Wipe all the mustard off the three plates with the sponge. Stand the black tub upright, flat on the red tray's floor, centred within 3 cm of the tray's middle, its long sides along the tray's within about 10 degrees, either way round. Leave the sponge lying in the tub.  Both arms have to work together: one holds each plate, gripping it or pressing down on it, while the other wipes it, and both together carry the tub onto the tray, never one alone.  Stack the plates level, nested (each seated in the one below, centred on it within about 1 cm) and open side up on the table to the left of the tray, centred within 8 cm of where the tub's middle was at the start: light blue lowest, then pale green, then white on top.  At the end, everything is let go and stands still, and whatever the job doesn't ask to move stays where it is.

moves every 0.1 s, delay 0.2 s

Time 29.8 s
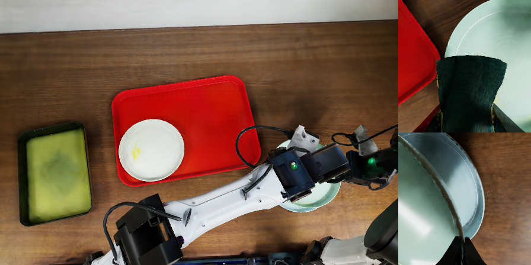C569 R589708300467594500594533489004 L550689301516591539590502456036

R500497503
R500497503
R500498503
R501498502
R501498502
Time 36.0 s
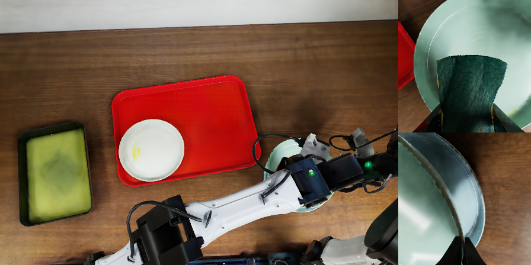C569 R589712301466594506593535491004 L554692299515592537591502458036

R499510490496500499497 L489494503
R498510488495500499497 L491495502
R498510489495500499497 L492494501
R498510489495500499497 L492494501
R498510488495500499497 L494493502
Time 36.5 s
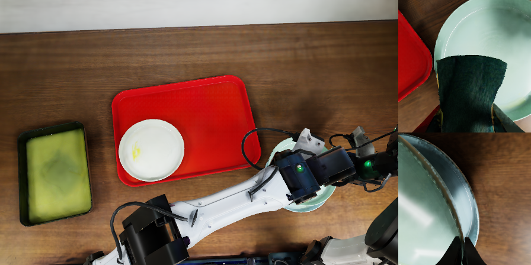C569 R589713302466594507594534492004 L552690300517591538589502455036

R499508490496500499497 L496494501
R501505493497500499497 L498497500
R502503496
R501502498
R501501499
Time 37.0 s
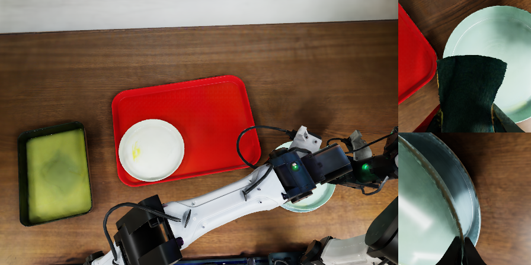C569 R589715300466594505594534491004 L551688300518591538589502455036

hold
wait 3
R500503498499500500497
R499507495498501501497
R499511495
R499512496
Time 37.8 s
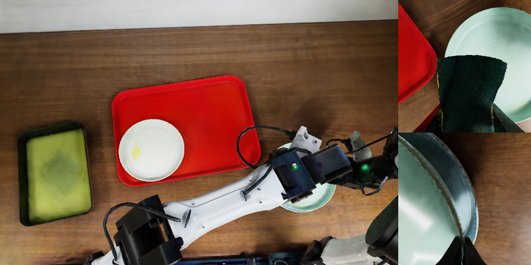C569 R589716299467594503594533490004 L551688300518591538589501455036

R502508500500501500497
R503504502502500499497
R503501502
hold
hold
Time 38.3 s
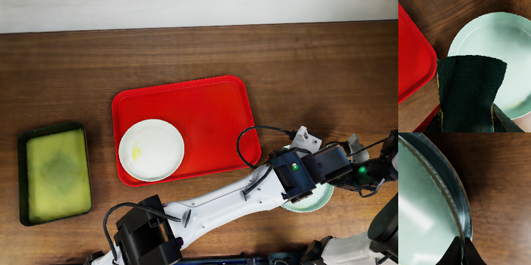C569 R589719299467594504594533490004 L551688300518591538589501455036

hold
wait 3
R500499501500500500531
R500498501500500500531
R500498501500500500519 L490501499500498501500
R501498502 L480502498500496501500
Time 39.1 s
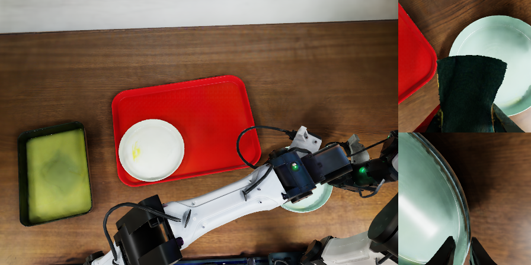C569 R589720299467594504594533489032 L551688300518591538589501455036

R503493505502500498500 L470498499500494500500
R506488509504500497500 L467487502502493497500
R509476515507500495500 L454482504503490496500
R512465520509500493500 L443484504504488497500
R487462514506493496500 L433487504504484497500
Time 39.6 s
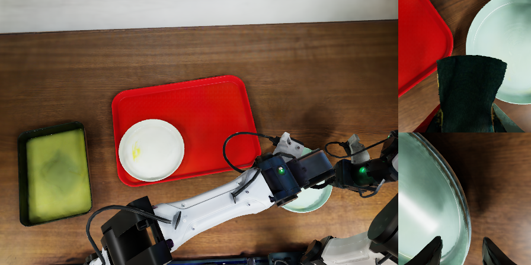C569 R589719299467594504594533489033 L540692298512593536591505458036

R460465503502486501500 L430488506505482496500
R436476500499483503500 L426489506504479496500
R428484503499486502500 L424490505504478496500
R423492506498493502500 L424491504504479496500
R423497505496500501500 L423493503504480497500
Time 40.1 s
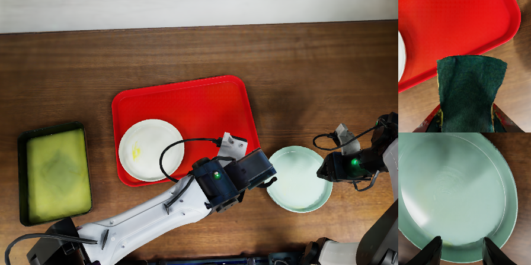C569 R577707302468595503595531507033 L510690297506592539597504477036

R426498510496506500500 L427494503504480498500
R427498512496511500500 L430496502503480498500
R427497516496514500500 L443498500502485500500
R426496521496515500500 L453499498500489501500
R424495527496516501496 L465500499500494501500
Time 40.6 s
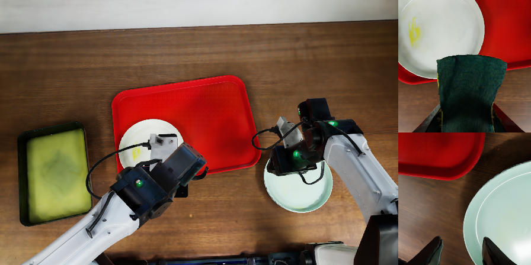C569 R542706305468595499593531518033 L476688296497591542600499509036

R424495528497517500500 L471500499500496501500
R428496527498517500500 L483500499500500501500
R432497525498517499500 L493500499499503502500
R447498520497517498500 L498501499499504502500
R458499517497517498500
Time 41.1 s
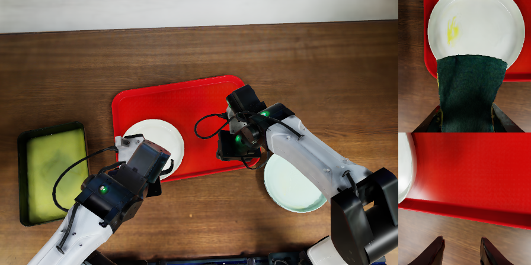C569 R513705313466594499594534508030 L466688296493590543599500517036

R468500515498514498500
R471500513498511498500
R481500509499509498500
R490501505499507497500
R496501504500505497500
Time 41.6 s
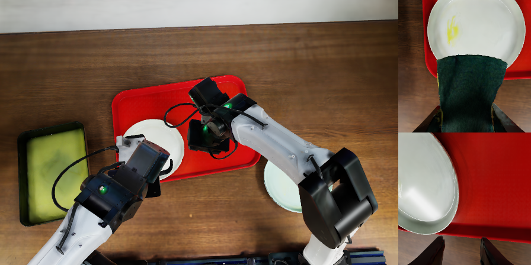C569 R496705318466594501594534493030 L466688296493590542599501514036

R496501504500504497500
R496501503501502498500
R496502503
R497501502
R498501503
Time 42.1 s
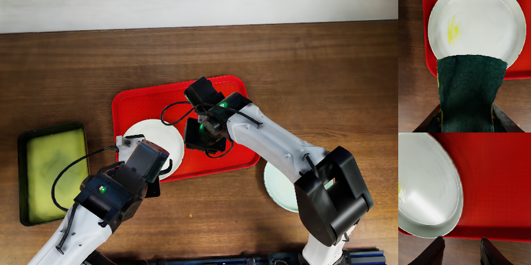C569 R495704318467594501594533490030 L465688296493590542599502513036

R499500502
hold
hold
hold
R499505498499500499500
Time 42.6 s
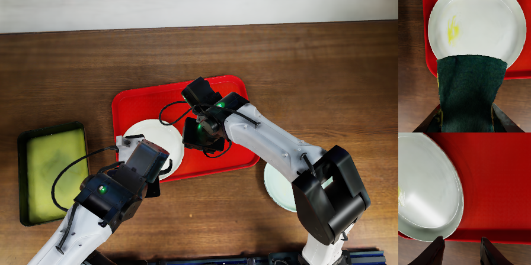C569 R495705319468595502594532489030 L465688296493591542599502513036

R499509497
R498522493496500497500
R499532489494500496500
R497539489495500496500
R496540492496501497500
R496535495498501498500
R496530498499501500500
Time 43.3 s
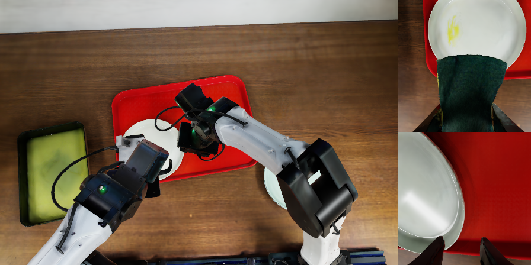C569 R491714319469595500595531489030 L465688296493591542599502513036

R498524497500501500500
R499521496
R502516494498500498500
R503513494498500499500
R504508496
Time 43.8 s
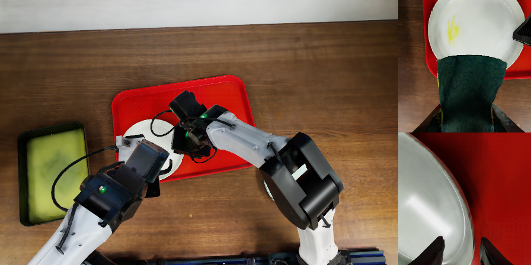C569 R487721320467595503594533489030 L465688296493591542599502513036

R505507495
R507508493
R507508493
R507508493
R505506494
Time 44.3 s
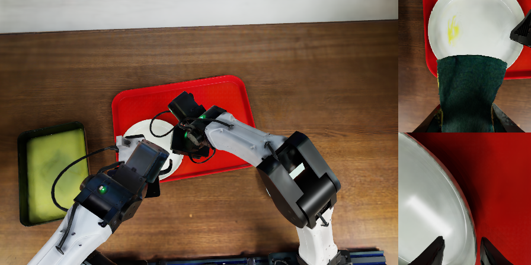C569 R487722321467594503594533490030 L465688296493591542599502513036

R503503497
R502501499
hold
hold
hold
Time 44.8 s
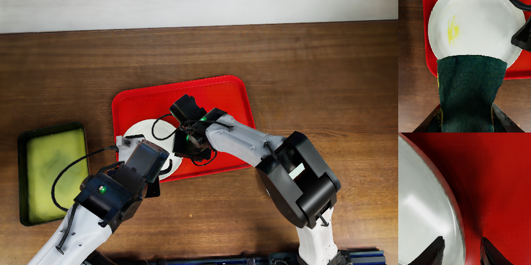C569 R488724319468595502594532489030 L465688296493591542599502513036

hold
R500499500500500500470
R500499500501500500470
R500499500501500500491
hold
hold
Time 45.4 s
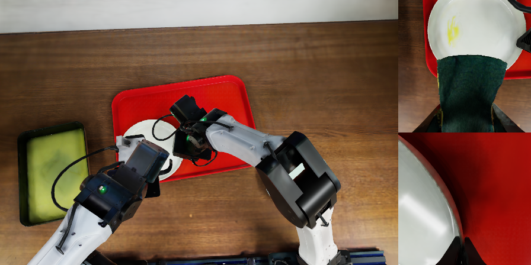C569 R488724319468595502594532489003 L465688296493591542599502513036

hold
R498492502
R496486505502500502497
R492472509504500504497
R488458513506500505497
R493444514507500506497 L508499501500502500500
R498434514508500507497 L516499501500504500500
R526444502504503504497 L524499502500506500500
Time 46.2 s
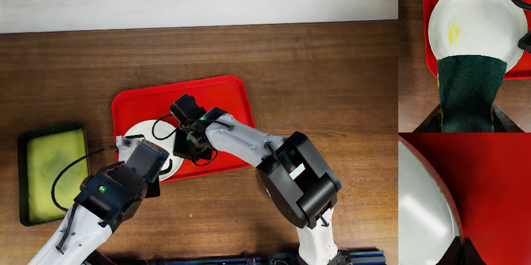C569 R489721319470595500595530488003 L465688296493591542599502513036

R553460492499507501497 L530498503500506500500
R573477486498508500497 L542495506502508500500
R576488484498506500497 L554491509503510499500
R572490487501503502497 L565490511504510499500
R569488490503501504497 L570490512504509498500
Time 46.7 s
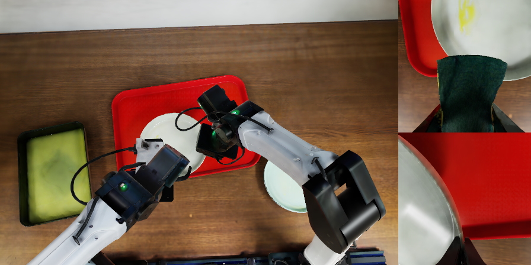C569 R508709315471596502593528478003 L475690294495592539600504502036

R569487492504500505497 L575490512505510497500
R568488493505499505497 L577491512505510496500
R568490492505498504497 L579491511504511496500
R569491491505497504497 L578492510504511497500
R570492489505496503497 L579492509503512497500
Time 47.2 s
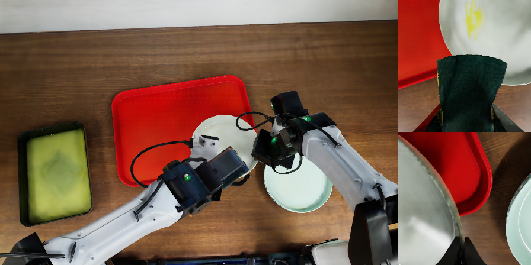C569 R541708312471596505590529466003 L503690297503592539599503485036

R571493488505494501497 L580493507503512497500
R567493485505490501497 L576494506503513497500
R564493484505486501497 L572496504502514497500
R550493487506480501497 L556497502502513499500
R539493492508475501497 L544498500501512500500
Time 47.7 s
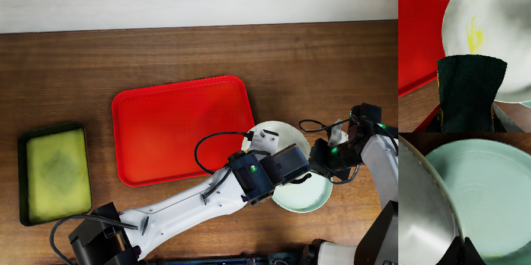C569 R573708305470595505587530460003 L533689300512591540596500471036

R530493496508477500497 L535498498501511501500
R528493498507482500497 L535498498501510500500
R519493502506484500497 L526499497501508500500
R511494503506485500497 L517501496500506501500
R505494505505489500497 L510500497500504501500
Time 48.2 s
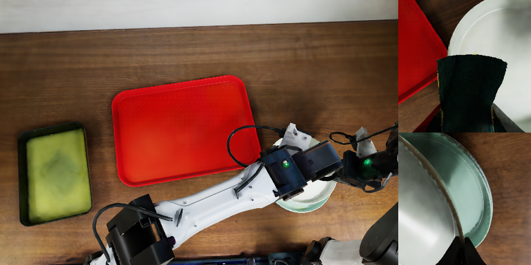C569 R588707299467594502592533479003 L548688302516591539591501459036

R504494505504493500497 L511500498501503499500
R504494505503496500497 L511500498501503499500
R504494505502498500497 L511500498501503499500
R504494505 L511500498501503499500
R504494505 L511500498501503499500
